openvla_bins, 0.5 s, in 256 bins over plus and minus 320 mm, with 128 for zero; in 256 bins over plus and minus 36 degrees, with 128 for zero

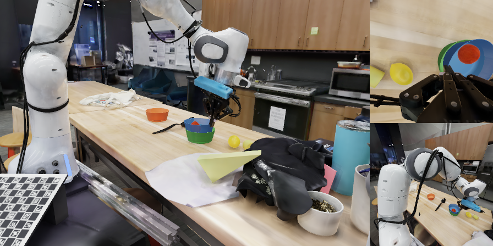R 103 2 982, -22 89 39, -74 -42 53, 2. Camera 344, 1 -96 -27

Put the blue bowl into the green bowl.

128 129 128 128 128 128 1
